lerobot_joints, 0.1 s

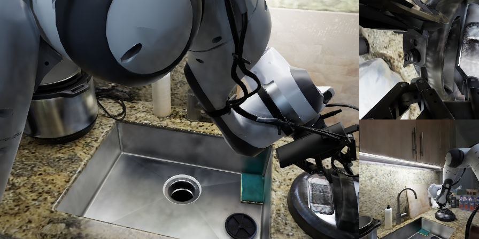R joints -31 30 -5 -106 -64 148 14, 540 -475 262, 2 -62 -78, -9 78 -62, 42. Camera -55 -287 787, 77 25 -59, 31 -95 0
{"j1.pos": -31.3, "j2.pos": 30.5, "j3.pos": -5.0, "j4.pos": -106.3, "j5.pos": -64.1, "j6.pos": 147.7, "j7.pos": 13.5, "grip.pos": 47}

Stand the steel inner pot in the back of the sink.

{"j1.pos": -26.8, "j2.pos": 16.3, "j3.pos": -3.1, "j4.pos": -120.2, "j5.pos": -64.0, "j6.pos": 142.9, "j7.pos": 12.7, "grip.pos": 47}
